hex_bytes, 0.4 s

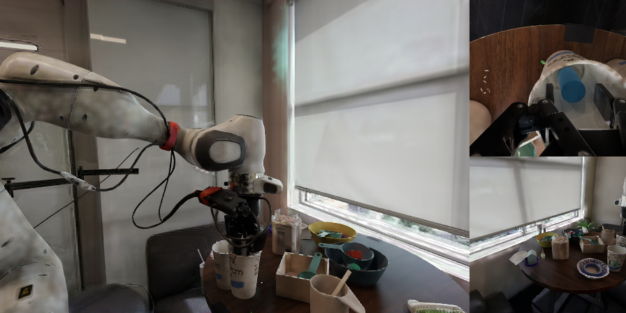R 19 291 565, -2 100 2, -61 -3 79, 47. Camera 423, 0 7 100, 100 1 0

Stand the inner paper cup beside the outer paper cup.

8058038E17F980D802760
